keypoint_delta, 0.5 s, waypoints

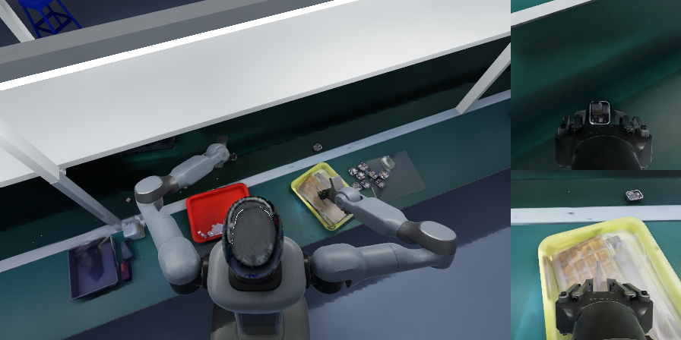R 295 1331 631, -17 85 50, 95 0 33, 24. L -171 1344 855, 8 87 49, 99 0 -16, 53. Camera 1362, -2 87 50, 100 2 0

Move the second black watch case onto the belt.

R482437512475501489528500509 L470461477506499500496500501
